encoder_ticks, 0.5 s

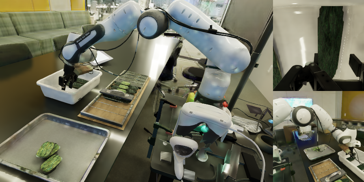R joints 8 63 -3 -70 18 143 -10, 788 94 72, 18 16 -97, -6 99 15, 59. Camera 123 716 586, 28 -82 -50, -92 -38 12
2134,2766,2011,1257,2258,3676,1936,59

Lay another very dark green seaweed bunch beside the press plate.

2132,2767,2011,1259,2248,3674,1940,58
